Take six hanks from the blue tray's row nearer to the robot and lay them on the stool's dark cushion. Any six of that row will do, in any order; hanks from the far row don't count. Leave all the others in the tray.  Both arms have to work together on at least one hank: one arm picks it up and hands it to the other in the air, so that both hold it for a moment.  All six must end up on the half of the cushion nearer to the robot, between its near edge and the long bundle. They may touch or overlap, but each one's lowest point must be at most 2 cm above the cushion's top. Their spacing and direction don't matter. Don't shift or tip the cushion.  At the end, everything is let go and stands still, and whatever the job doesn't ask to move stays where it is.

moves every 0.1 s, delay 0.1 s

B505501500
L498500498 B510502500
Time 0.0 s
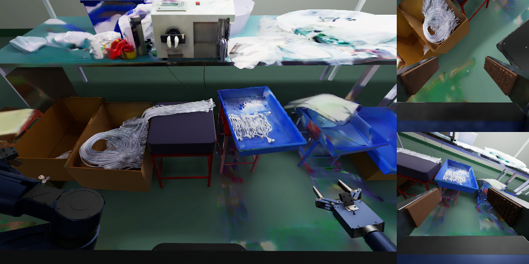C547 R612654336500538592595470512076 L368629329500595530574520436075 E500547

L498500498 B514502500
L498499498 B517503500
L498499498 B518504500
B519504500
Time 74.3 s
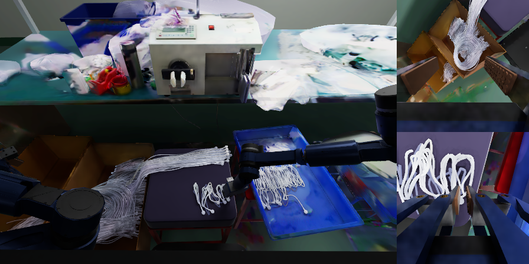C547 R541713348494597523597500525010 L376629327500595530575520436075 E500547

hold
R499505499500499500491
R499510499500498501491
R499509500
R501506500
R500503499500500500514
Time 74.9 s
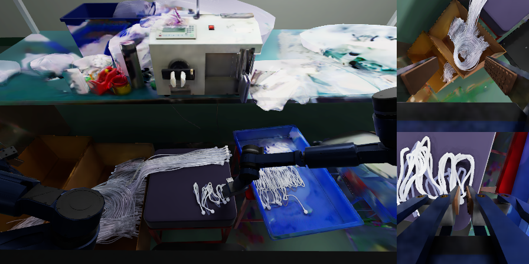C547 R541716349493597523596501527010 L376629327500595530575520436075 E500547

R500501499500500500513
R500500500500500500510
hold
hold
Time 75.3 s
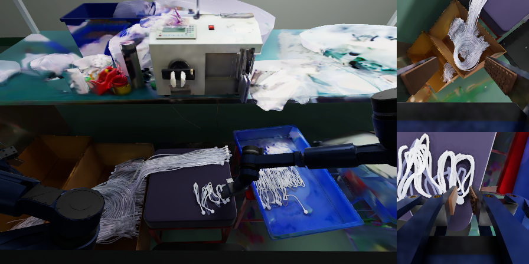C547 R541716349493597523596500527021 L376629327500595530575520436075 E500547

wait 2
R500492500
R500485500
R505476502500501500511
R511469502500503500511
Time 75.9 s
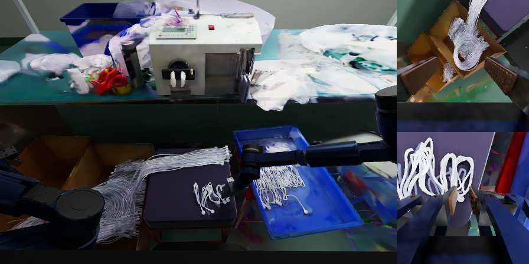C547 R542712348493597523596500527022 L376629327500595530575520436075 E500547

R517466503501504500507
R520466503501504500500
R522467503500504500500
R524467503500504500500
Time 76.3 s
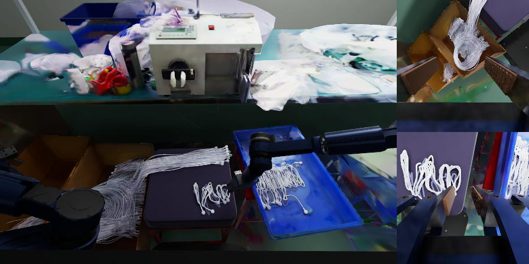C547 R549698349494597524598500521031 L376629327500595530575520436075 E500547

R526467504500504500500
R527467504500504500500
R516480503501503500500
R505495503
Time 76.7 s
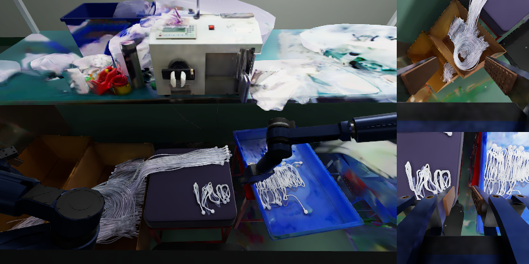C547 R559684350496597524599501515031 L376629327500595530574520436075 E500547

hold
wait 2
R505506501
R520523505498502501500
R541542509497504503500
